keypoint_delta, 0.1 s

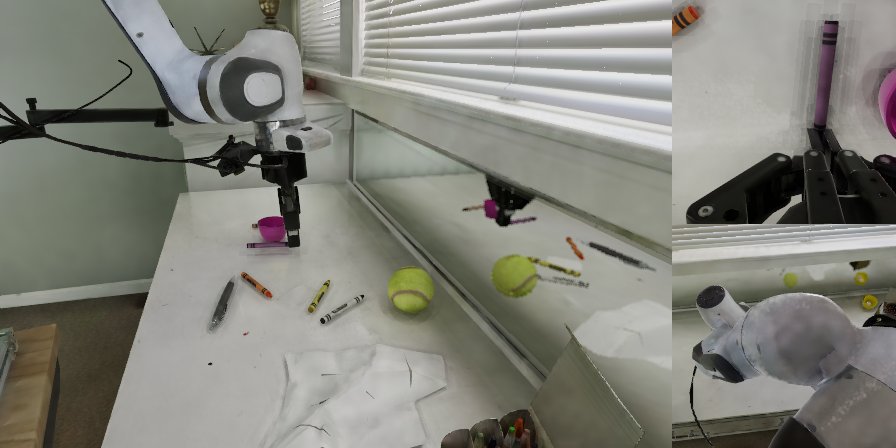R -77 320 727, 7 100 -1, -14 2 99, 7. Camera 344, 0 37 93, 100 0 0

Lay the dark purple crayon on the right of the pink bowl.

R498508503502500511505499497
